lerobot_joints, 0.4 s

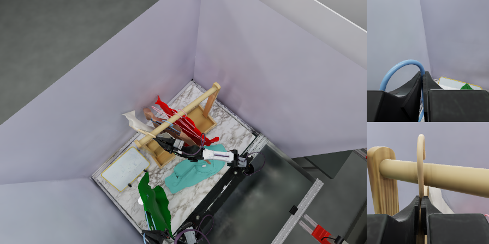R joints 38 122 131 23 15 -12, 516 30 530, 81 30 50, 32 -95 4, 7. L joints -21 77 141 -47 -40 16, 241 337 646, 91 34 23, 37 -92 -9, 5. Camera 286 58 1478, 19 -20 -96, -73 -68 0
{"right_j1.pos": 38.3, "right_j2.pos": 121.7, "right_j3.pos": 131.1, "right_j4.pos": 22.7, "right_j5.pos": 15.3, "right_j6.pos": -12.1, "right_grip.pos": 7, "left_j1.pos": -20.5, "left_j2.pos": 77.2, "left_j3.pos": 141.3, "left_j4.pos": -47.2, "left_j5.pos": -39.5, "left_j6.pos": 16.0, "left_grip.pos": 5}

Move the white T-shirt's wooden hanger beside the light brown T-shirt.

{"right_j1.pos": 38.1, "right_j2.pos": 119.7, "right_j3.pos": 122.7, "right_j4.pos": 29.0, "right_j5.pos": 15.0, "right_j6.pos": -10.7, "right_grip.pos": 0, "left_j1.pos": -20.5, "left_j2.pos": 77.2, "left_j3.pos": 141.3, "left_j4.pos": -47.2, "left_j5.pos": -39.5, "left_j6.pos": 16.0, "left_grip.pos": 0}
